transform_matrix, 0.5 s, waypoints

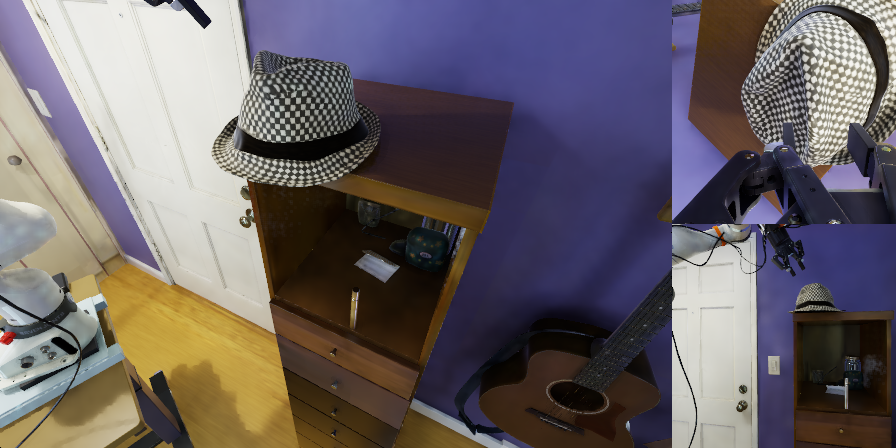R 428 -396 171, 51 -32 -80, -59 55 -59, 44. Camera 255 -813 202, 50 59 -64, 76 -65 1
matrix: -0.627 -0.591 0.507 0.428 -0.773 0.549 -0.316 -0.396 -0.091 -0.590 -0.802 0.171; gripper: 0.044

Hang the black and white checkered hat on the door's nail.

matrix: -0.558 -0.671 0.488 0.437 -0.830 0.451 -0.329 -0.388 0.000 -0.588 -0.809 0.155
